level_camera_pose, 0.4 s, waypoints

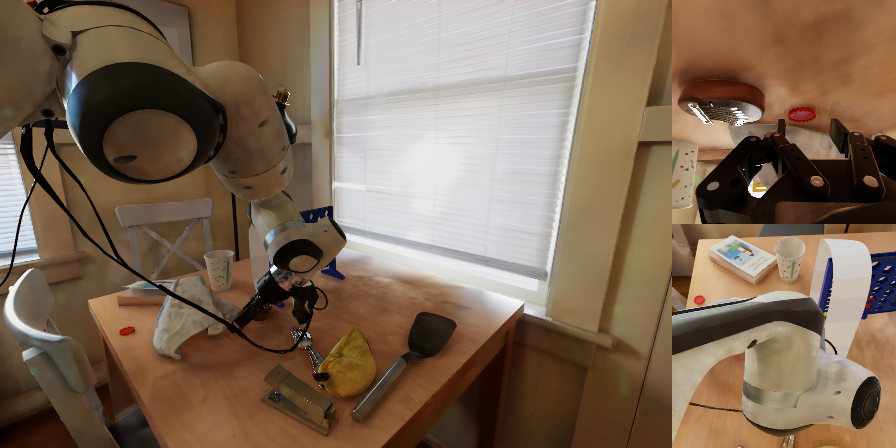R -239 412 721, -71 70 9, -13 0 -99, 53. Camera 434, 0 23 97, 100 0 0
R440603430429570509487500401053

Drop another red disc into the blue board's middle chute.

R441604431429570509487500401052
